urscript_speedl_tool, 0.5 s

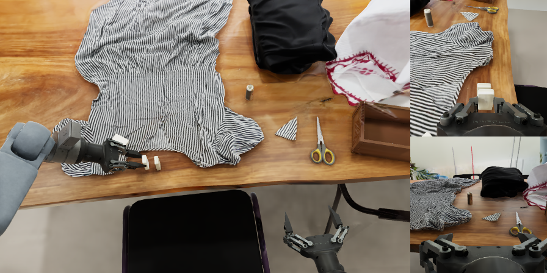R 208 859 273, -13 29 95, 99 0 14, 103. L -212 917 434, 76 64 11, 15 0 -99, 25. Camera 966, -4 87 49, 100 4 0

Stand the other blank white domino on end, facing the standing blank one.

speedl(in_tool([0.000, 0.000, 0.000, 0.00, 0.00, 0.00]), a=5) # right
rq_move(0) # right
speedl(in_tool([-0.016, 0.000, 0.011, 0.00, 0.00, 0.00]), a=5) # left
rq_move(221) # left
